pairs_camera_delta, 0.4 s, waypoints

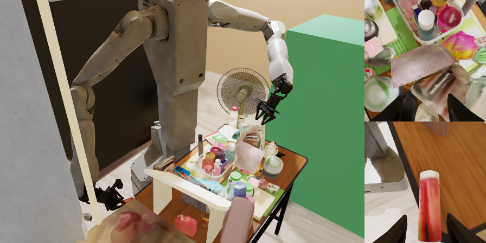R -290 391 1458, 65 36 67, 47 50 -72, 43. L 409 -4 1567, -47 82 34, -36 -53 77, 49. Base. Camera 1165, 0 -83 -57

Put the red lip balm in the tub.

R: position x=+3 y=+0 z=+0 rotation rx=+0.0 ry=+0.5 rz=-0.4 grip=-28 | L: position x=+0 y=+0 z=+0 grip=-1
